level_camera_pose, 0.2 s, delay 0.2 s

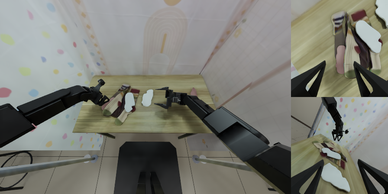R 70 503 292, -100 -6 6, 8 -59 81, 87. L -276 535 306, 28 89 37, 79 1 -61, 74. Base. Camera 629, 0 87 50, 100 0 0
R517626323400494506508441581087 L431634327528589537579501439074 B500500500

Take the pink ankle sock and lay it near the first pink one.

R517626323400494506508442581088 L429635325526590536580500440076
